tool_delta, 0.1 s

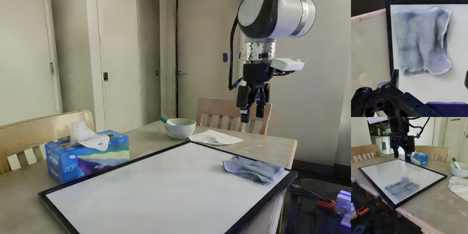R 228 155 663, 0 100 0, -71 0 -71, 88. Camera 325, 0 21 98, 100 0 0

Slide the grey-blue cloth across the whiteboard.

done
